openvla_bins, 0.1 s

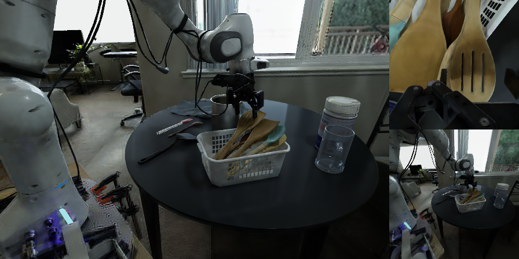R 196 -55 822, 18 87 46, -69 -22 69, 73. Camera 499, -3 -89 -46

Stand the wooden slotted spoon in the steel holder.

128 128 128 128 128 128 212
